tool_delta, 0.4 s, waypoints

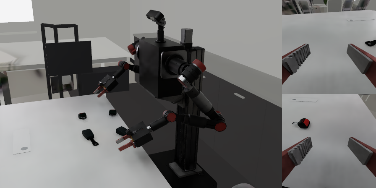R -313 759 2077, -70 60 -39, -48 0 88, 70. L -104 765 1355, -88 41 -24, -25 3 97, 70. Base. Camera 855, 0 34 94, 100 0 0

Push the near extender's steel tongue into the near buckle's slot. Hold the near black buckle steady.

R481439484536501473500 L486607468464485518500 B500500501
